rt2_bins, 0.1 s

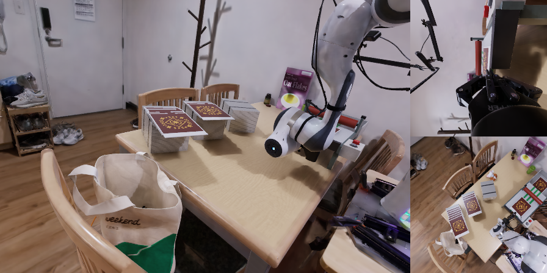R 380 -186 124, -5 -100 0, 0 0 -100, 4. Camera 152 821 439, 58 -70 -42, -71 -68 15

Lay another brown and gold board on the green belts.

0 128 128 128 128 128 128 255
